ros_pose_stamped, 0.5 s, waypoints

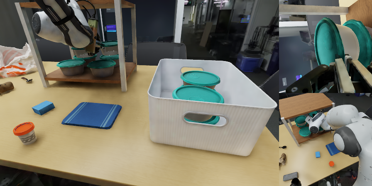R 736 362 196, 92 13 -37, -37 -5 -93, 12. Camera 174 -316 338, 71 54 -46, 59 -80 -2
pose: {position: {x: 0.7359, y: 0.3622, z: 0.1957}, orientation: {x: -0.625, y: 0.542, z: -0.367, w: 0.426}}
gripper: {position: 0.0124}

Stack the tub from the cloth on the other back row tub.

pose: {position: {x: 0.7440, y: 0.3682, z: 0.1817}, orientation: {x: -0.635, y: 0.537, z: -0.359, w: 0.425}}
gripper: {position: 0.0000}
